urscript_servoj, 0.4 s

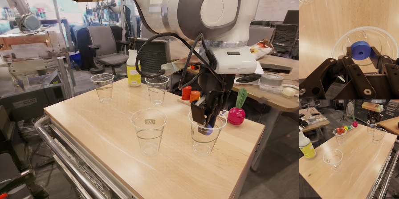R joints -12 21 -7 -113 4 134 73, 571 -195 83, -3 1 -100, 100 -8 -3, 36. Camera 216 -332 355, 64 61 -47, 68 -73 -2
servoj([-0.2076, 0.3715, -0.1292, -1.9809, 0.0777, 2.3440, 1.2799])
rq_move(149)

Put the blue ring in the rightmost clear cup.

servoj([-0.2057, 0.3575, -0.1242, -2.0202, 0.0823, 2.4031, 1.2808])
rq_move(105)
